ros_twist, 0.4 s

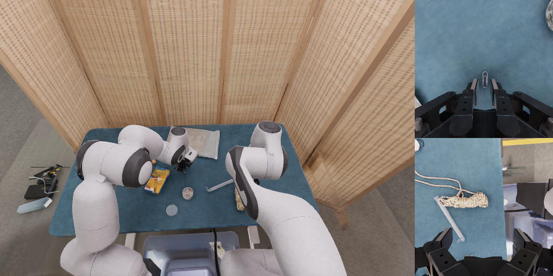R 331 -249 298, -2 1 -100, -100 1 2, 85. L 535 76 34, 0 0 -100, -89 45 0, 18. Camera -113 -68 1098, 64 1 -77, 4 -100 2

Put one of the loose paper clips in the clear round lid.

right_twist: {linear: {x: 0.000, y: 0.000, z: 0.000}, angular: {x: 0.00, y: 0.00, z: 0.00}}
right_gripper: {position: 0.085}
left_twist: {linear: {x: -0.007, y: -0.008, z: -0.017}, angular: {x: 0.00, y: 0.00, z: 0.00}}
left_gripper: {position: 0.018}
